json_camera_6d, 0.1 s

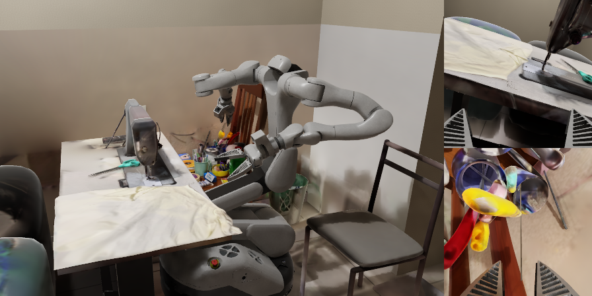R 21 -158 2459, 0 55 84, -81 -49 32, 38. L 4 82 1586, -90 41 -17, -39 -58 71, 119. Camera 974, 0 -94 -34
{"right": {"position": [0.021, -0.158, 2.459], "rotation": [-0.589, 0.674, -0.445, -0.808, -0.492, 0.323], "gripper": 0.038}, "left": {"position": [0.004, 0.082, 1.586], "rotation": [-0.192, -0.709, -0.679, -0.395, -0.578, 0.715], "gripper": 0.119}}

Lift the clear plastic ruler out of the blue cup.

{"right": {"position": [0.019, -0.154, 2.465], "rotation": [-0.588, 0.676, -0.445, -0.809, -0.494, 0.319], "gripper": 0.039}, "left": {"position": [0.004, 0.082, 1.586], "rotation": [-0.192, -0.709, -0.679, -0.395, -0.578, 0.715], "gripper": 0.119}}
